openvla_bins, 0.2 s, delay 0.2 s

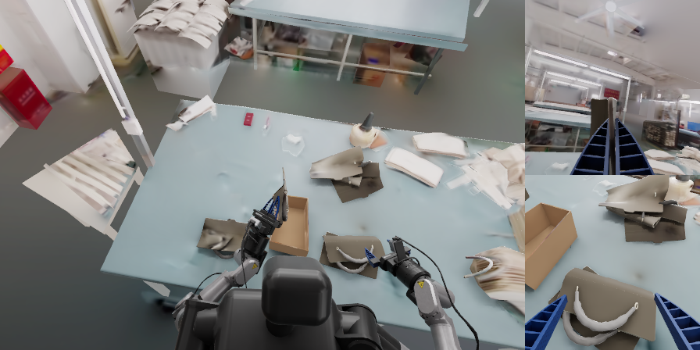R 480 297 1183, -26 -33 91, 95 -28 16, 102. L 55 93 1121, 43 -90 -1, 79 38 -48, 5. Camera 1387, 1 -56 -83

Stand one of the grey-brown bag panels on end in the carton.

128 128 128 128 128 128 255 128 129 130 126 133 126 0
